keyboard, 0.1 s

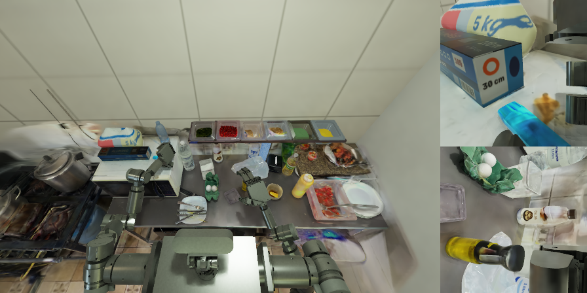R 107 925 459, -44 78 45, -20 40 -89, 122, tips -60 -29 152, -100 -166 147, -78 -189 142, -6 -90 63. L -439 936 711, -80 58 15, 8 -13 99, 44, tips -57 83 128, -63 133 124, -40 157 128, -11 105 33. Camera 1267, -2 77 64, 100 3 0

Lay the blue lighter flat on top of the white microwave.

R> z2 L> a2 r10 s4 l1 z3
